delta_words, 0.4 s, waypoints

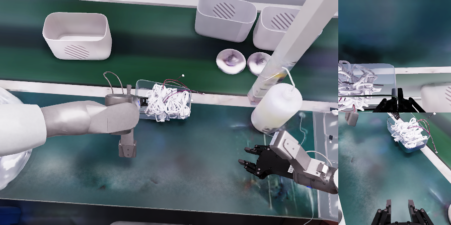R 236 747 202, -65 64 40, 52 -1 85, 31. L -79 802 401, 1 83 56, -100 -1 3, 2. Camera 868, 3 91 40, 100 -3 0

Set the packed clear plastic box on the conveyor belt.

R right 0 tipaway 0 close 1 L right 1 away 88 tipaway 1 close 2
